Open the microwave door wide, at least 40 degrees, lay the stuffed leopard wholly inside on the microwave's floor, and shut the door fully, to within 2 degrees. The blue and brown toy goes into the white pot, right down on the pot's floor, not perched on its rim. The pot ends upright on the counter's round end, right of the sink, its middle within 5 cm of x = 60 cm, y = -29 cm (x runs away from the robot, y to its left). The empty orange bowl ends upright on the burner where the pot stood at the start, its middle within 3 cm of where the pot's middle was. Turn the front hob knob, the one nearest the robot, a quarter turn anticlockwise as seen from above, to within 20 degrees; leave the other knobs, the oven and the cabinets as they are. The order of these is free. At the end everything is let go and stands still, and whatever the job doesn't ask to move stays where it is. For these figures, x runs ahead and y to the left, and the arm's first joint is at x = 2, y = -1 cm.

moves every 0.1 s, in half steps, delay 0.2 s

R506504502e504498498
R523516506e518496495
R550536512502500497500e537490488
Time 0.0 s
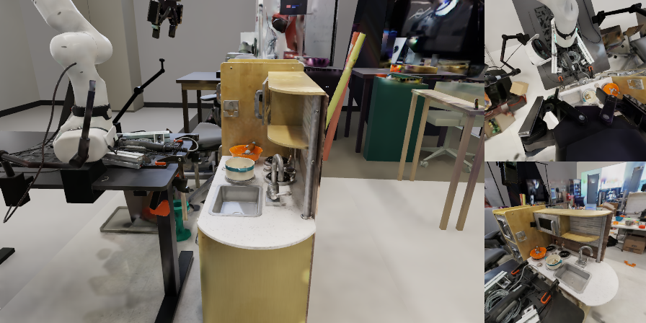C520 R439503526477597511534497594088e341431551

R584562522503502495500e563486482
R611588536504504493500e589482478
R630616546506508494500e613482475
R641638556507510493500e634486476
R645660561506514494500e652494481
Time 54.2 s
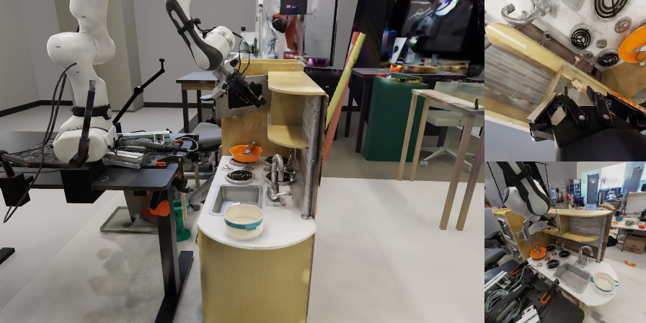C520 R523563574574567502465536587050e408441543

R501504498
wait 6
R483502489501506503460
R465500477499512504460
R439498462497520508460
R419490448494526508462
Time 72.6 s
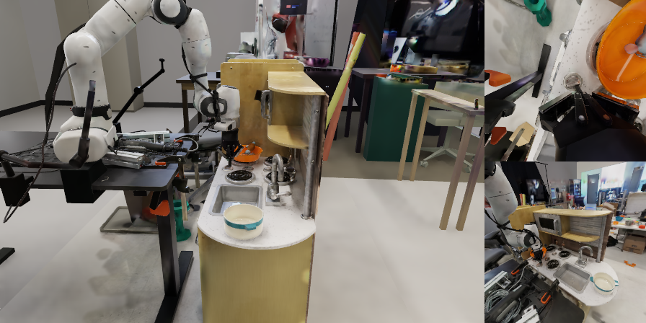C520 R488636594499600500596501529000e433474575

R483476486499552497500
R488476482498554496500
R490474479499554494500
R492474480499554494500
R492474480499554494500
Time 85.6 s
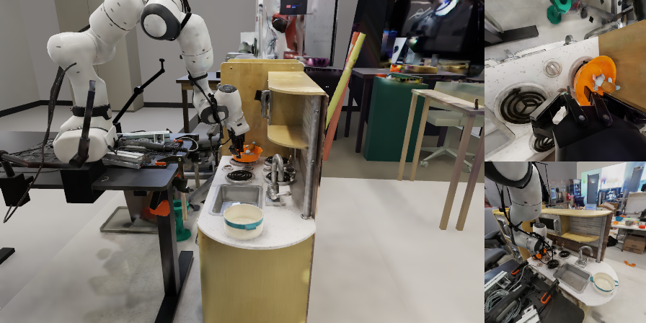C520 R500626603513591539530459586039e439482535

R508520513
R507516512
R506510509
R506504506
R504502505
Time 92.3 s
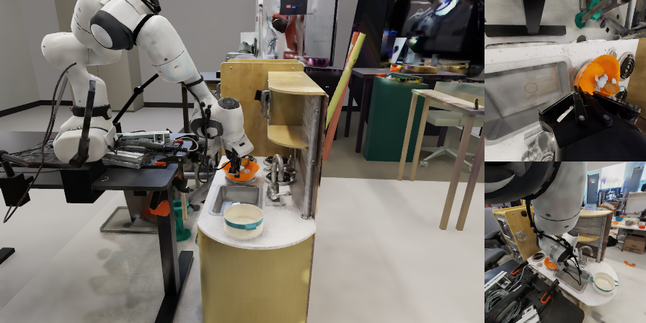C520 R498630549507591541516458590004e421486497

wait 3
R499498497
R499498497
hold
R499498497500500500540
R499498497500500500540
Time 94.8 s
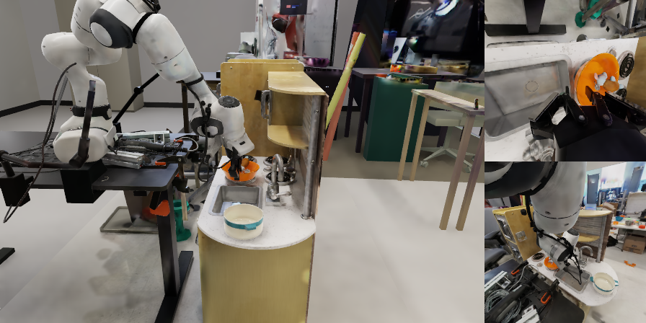C520 R499627547508591541516459590045e420484497

R484432506510538514500
R483456525511544517500
R490470537512548518500
R499472540512552515500
R504472537513554513500
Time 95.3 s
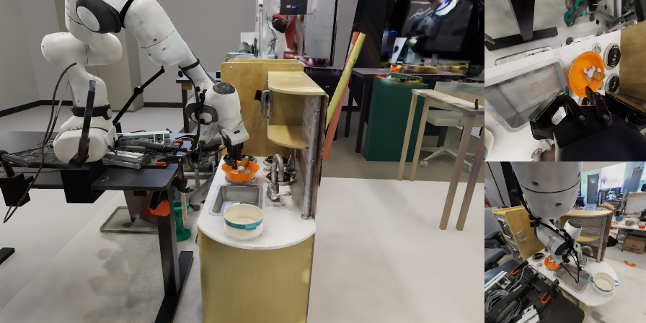C520 R498615546510589544535456583045e414475496

R506472535510554514500
R507472533510554514500e503472524
R508472534510554514500
R507472536510554514500
R507474536510554514500
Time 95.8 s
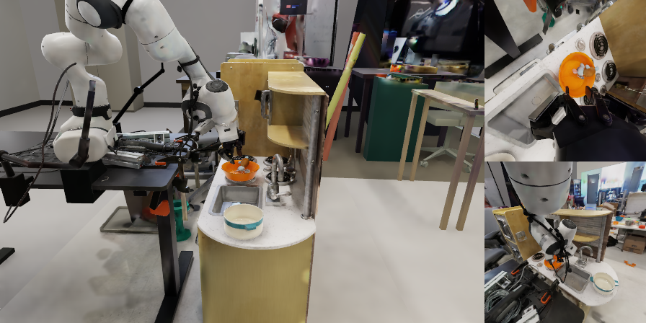C520 R497612551517587546562454563045e414472498

R506478538510554514500
R508482539510554514500
R508486542513554513500
R510490543513554513500
R510494543513554513500
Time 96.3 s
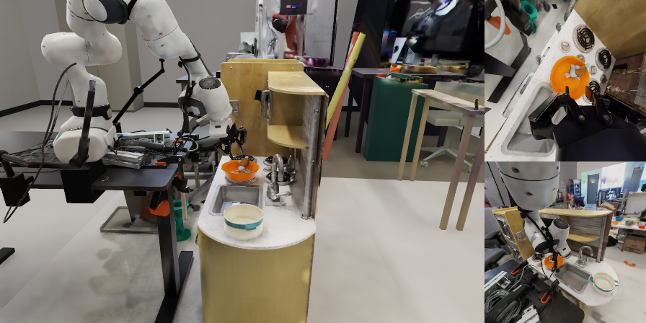C520 R497610557524586545582457537045e416469502

R510496543513554513500
R512496544513552513500
R512496537511540509500
R513496535512534508500
R512496532510532507500
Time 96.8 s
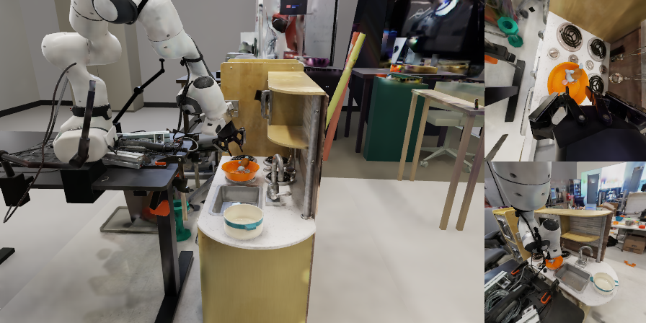C520 R497610563531586542593463507045e419469506

R512496532512534508500
R512498532511528505500
R514498536511528505500
R514500536511530505500
R514500533511526505500
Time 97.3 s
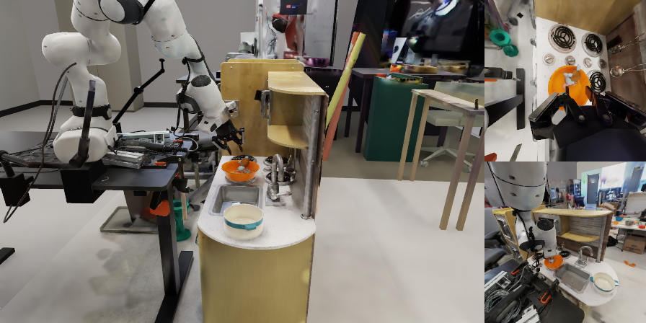C520 R497610565534586539594467490045e421469509

R514500529511518502500
R515500524509512501500
R516500520507508500500
R516500520507508500500
R516500520507508500500
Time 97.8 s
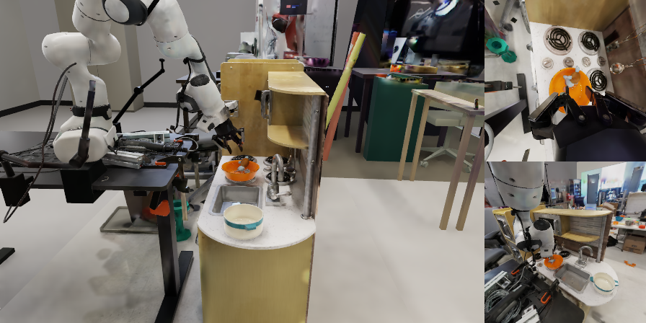C520 R497610567535586537593470481045e423469511

R514500519506506499500
R513500513
R512500508
R511500502
R507500500
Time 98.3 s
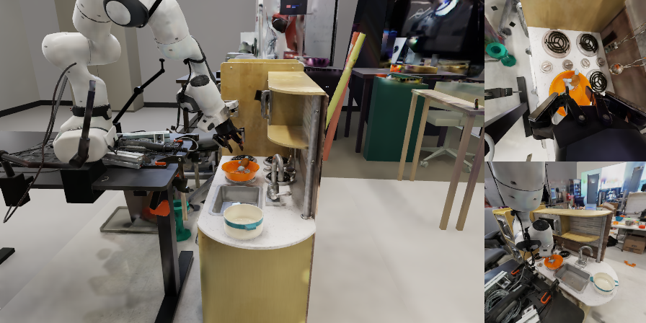C520 R498610570536585538593471477045e423470510

hold
hold
hold
hold
hold
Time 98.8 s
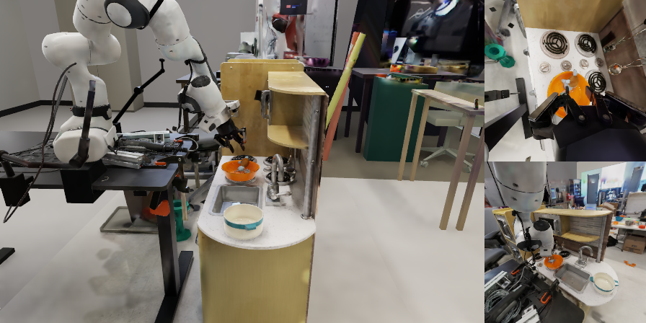C520 R499610570537585538592470476045e424471510

hold
R502518504499494497522
R509536508501490496522
R516556516500490493520
R523568520500492493511
R524568521500494493500
R524562521499494494500
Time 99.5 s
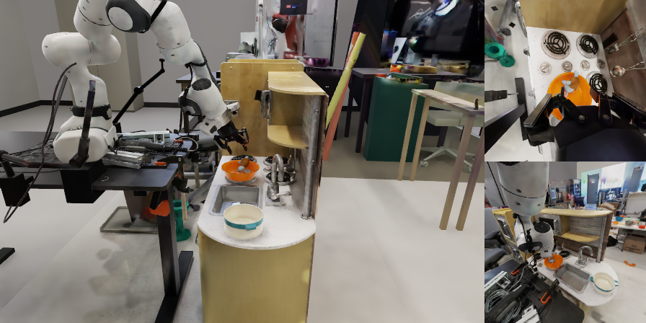C520 R500613572537584540593469479066e425475510

R521544512499494494500
R519534508498496496500
R517528504
R515526503
R514526504
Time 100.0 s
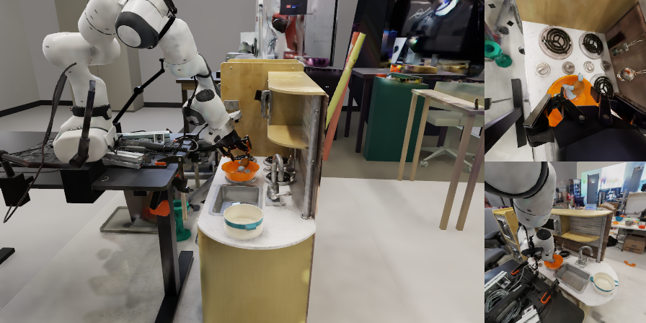C520 R502621575537583541593468480067e430484510

R512526503
R512526503
R511526502
R509520501
R506516499
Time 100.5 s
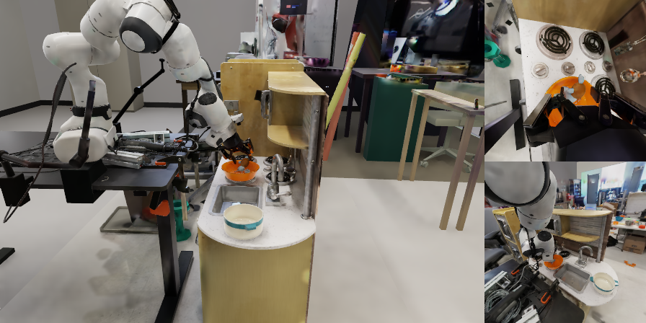C520 R504625577537583541593468480067e432487512

R503512495
R502508494
R502508494
R502506494
R501506496
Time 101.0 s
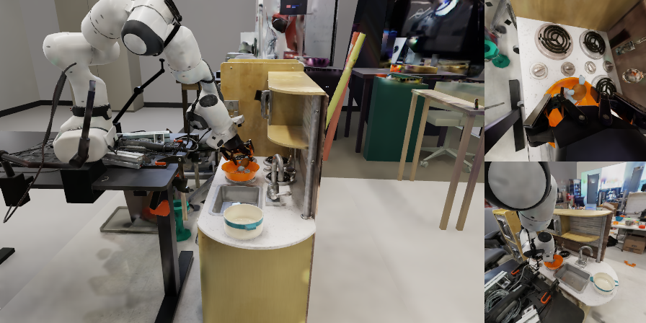C520 R505626577538583541593468480067e433489512

R499504497
hold
hold
hold
hold
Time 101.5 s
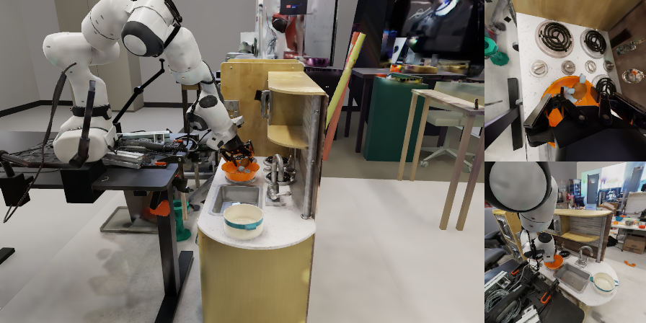C520 R505627577538583540592467482067e433490512

hold
R500500500500500500460
R500500500500500500460
R500500500500500500460
R500500500500500500460
R500500500500500500460
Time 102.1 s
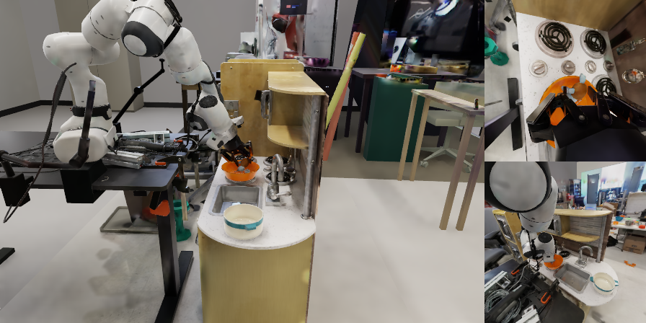C520 R505627577538583540592467482050e433490512

R500500500500500500460
R500500500502500501461
R500500500502500501462
R500500500502500501462
hold
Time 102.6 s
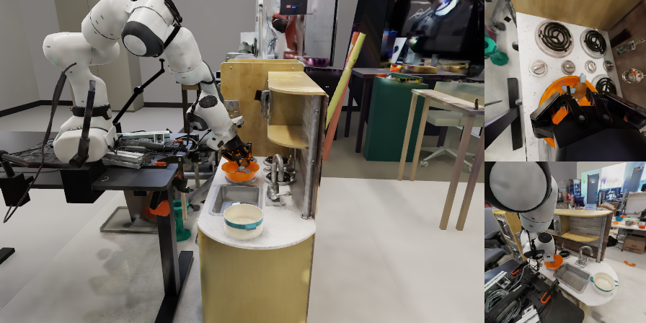C520 R505627577538583540592467481038e433489512

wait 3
R496478495
R492458490499500504490
R485420468497502508490
R477388448494502513490
R469392424492504516490
R463410408491504518490
R460434398489506519490
R460460423492506516490
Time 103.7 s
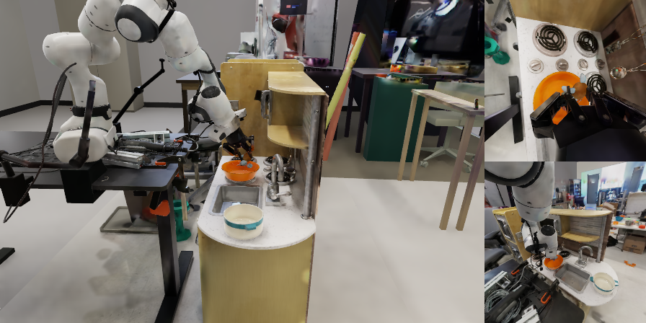C520 R507617570537584539593468482038e429479512

R465476423492506516490
R469482424492506516490
R471484413492508516490
R479482431493508514490
R486478428494508513490
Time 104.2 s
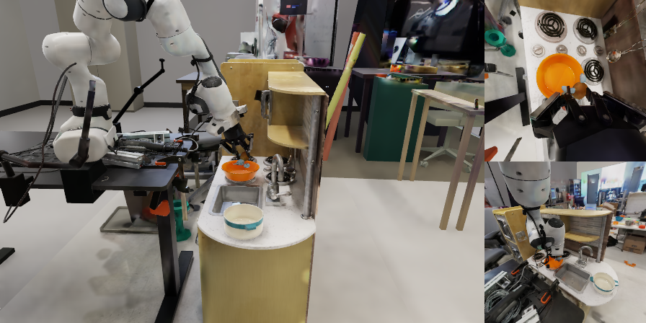C520 R504612554531589535595474482038e423467512

R491478424494506513490
R493478413493506514490
R495480432493506510490
R498482431493506510490
R499484430492504512490
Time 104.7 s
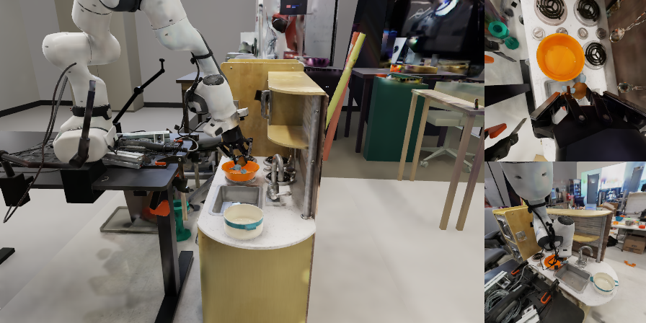C520 R502612538525592530596480481038e420463513

R500486418491504513490
R502484436493504510490
R504486433493504510490
R505488431495504511490
R506490420494504513490
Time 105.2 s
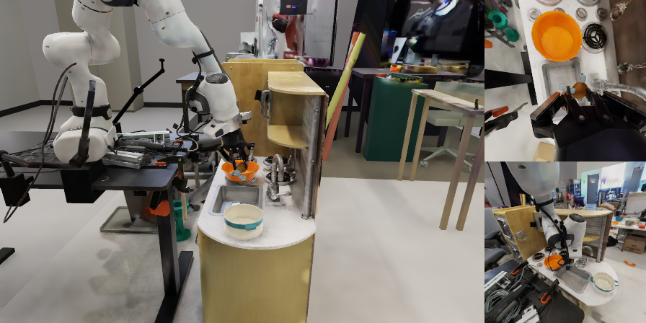C520 R502611523521594526597484480038e419462514

R506490437493504510490
R507492435494504508490
R508496433495504511490
R511500423495506511490e516514508
R514502440496506509490e518514509
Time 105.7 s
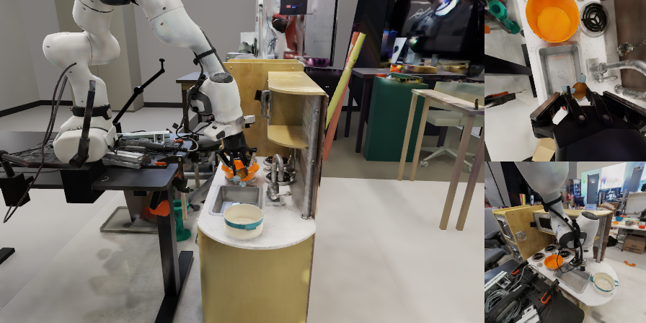C520 R502611509516596522597488479038e419462513

R518508437494504508490
R522512435497504508490
R522514423496504509490
R519512438497504508490
R520514434497504508490
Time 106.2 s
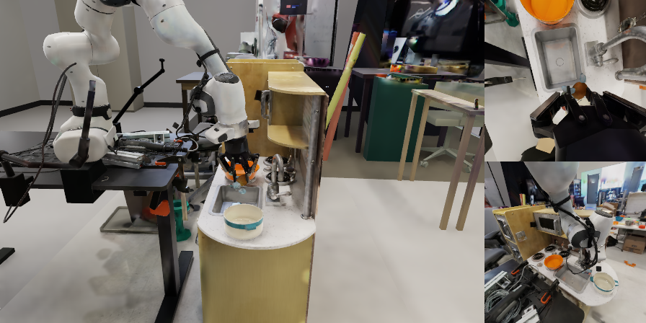C520 R503612494512598519597493478038e421464513

R521514437497504508490
R521512437494502508490
R522510442496504507490
R521508461497504505490
R520508470498504506490
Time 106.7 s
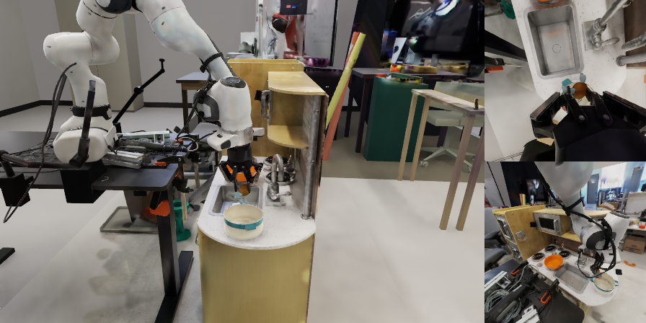C520 R504614480508598516597496477038e423470510

R518506476498502506490
R516504479498502506490
R515504481
R513502484
R513502484
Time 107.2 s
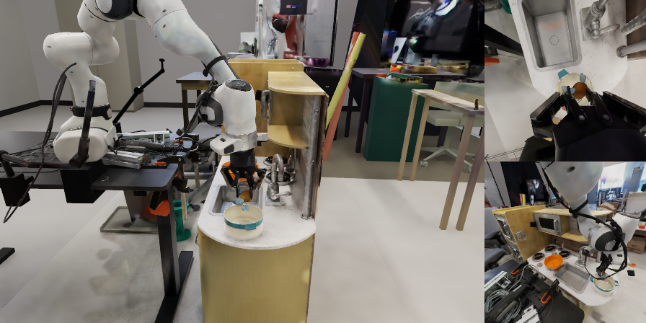C520 R505615473505599515597498477038e424474508

R512502486498504503490
R512502486
R510500492
R510500499
R509498504
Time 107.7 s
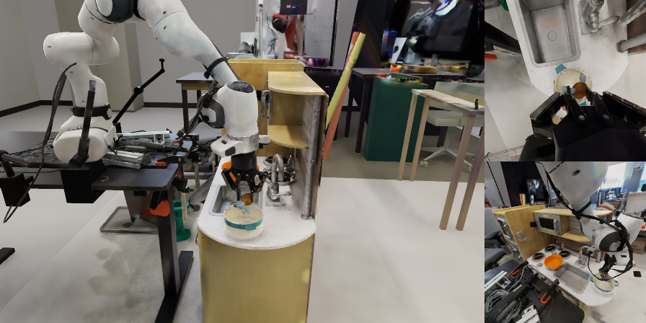C520 R506616469505599514597499476038e425476508

R508498506
R508498506
R508498506
R505498503
hold
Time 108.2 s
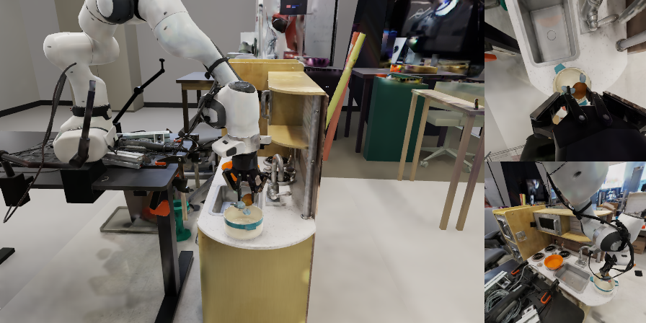C520 R507616469504599514597499475038e425476508

hold
hold
hold
hold
hold
